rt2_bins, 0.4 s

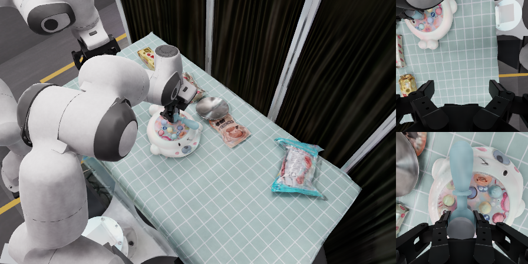R 490 85 94, 0 0 -100, -91 -42 1, 34. L 330 249 313, 2 2 -100, -100 2 -2, 85. Camera 166 -527 1068, 31 43 -85, 81 -58 0

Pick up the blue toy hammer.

0 128 121 142 128 128 128 255 128 128 128 128 128 128 0
